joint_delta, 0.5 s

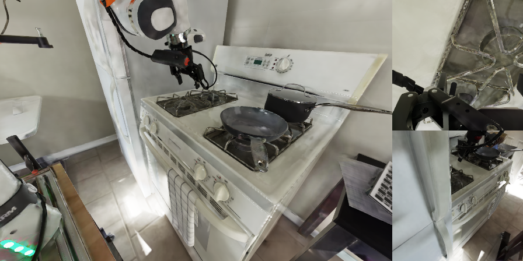R joints 0 0 2 -130 9 153 -14, 612 25 118, 37 9 -93, -14 99 4, 88. Camera 139 -407 284, 66 53 -53, 65 -76 4

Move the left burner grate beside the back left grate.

R534567518546427525581501
